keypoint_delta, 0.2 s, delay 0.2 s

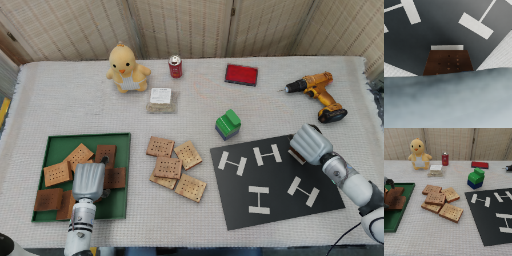R 343 784 290, 19 97 15, -63 0 78, 65, tips -21 85 135, -30 139 150, -37 81 95, -41 87 70, -53 92 57. L -292 827 206, 19 93 31, -5 -30 95, 82, tips 0 76 138, 12 148 148, 23 82 97, 37 84 82, 59 86 88. Camera 902, -2 91 41, 100 2 0

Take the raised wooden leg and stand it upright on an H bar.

R503508500473500538529499468t500500500i500500500 L489506495496496508498502498t500500500i500500500
